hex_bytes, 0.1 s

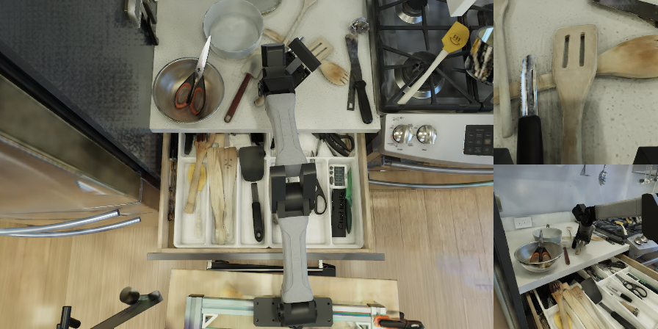R 116 1006 488, 41 71 58, 68 18 -71, 33. Camera 1022, 1 97 23, 100 -1 0

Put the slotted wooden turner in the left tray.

7D38068287F67FA7EB8CB
